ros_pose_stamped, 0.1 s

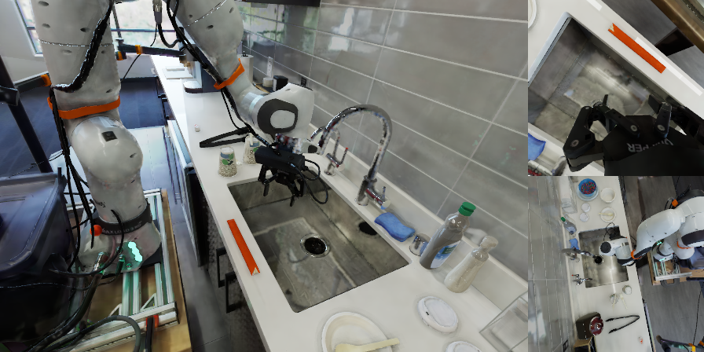R 426 -43 279, -16 -14 -98, -62 78 -2, 88. Camera 123 -592 803, 34 75 -57, 93 -37 6
pose: {position: {x: 0.4256, y: -0.0428, z: 0.2785}, orientation: {x: 0.327, y: -0.939, z: 0.043, w: 0.098}}
gripper: {position: 0.0880}

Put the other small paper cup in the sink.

pose: {position: {x: 0.4031, y: -0.0095, z: 0.3314}, orientation: {x: 0.278, y: -0.956, z: 0.042, w: 0.081}}
gripper: {position: 0.0876}
